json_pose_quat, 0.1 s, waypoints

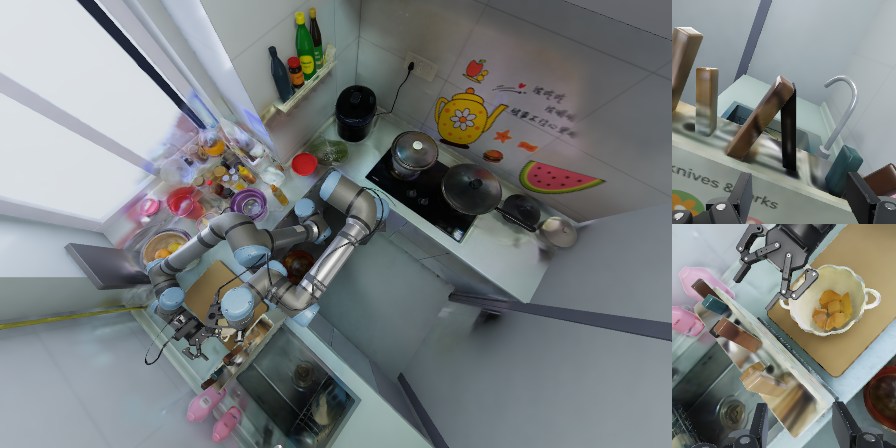R -549 370 419, -34 37 -86, 94 16 -30, 50. L -694 540 278, -65 -73 -24, -74 53 41, 71. Camera -372 -5 1201, 27 3 -96, 2 -100 -3
{"right": {"position": [-0.549, 0.370, 0.419], "rotation": [0.259, -0.646, -0.717, -0.023], "gripper": 0.050}, "left": {"position": [-0.694, 0.540, 0.278], "rotation": [0.605, 0.469, -0.631, 0.125], "gripper": 0.071}}

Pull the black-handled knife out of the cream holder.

{"right": {"rotation": [0.259, -0.646, -0.718, -0.023]}, "left": {"position": [-0.698, 0.533, 0.274], "rotation": [0.611, 0.467, -0.626, 0.130], "gripper": 0.072}}
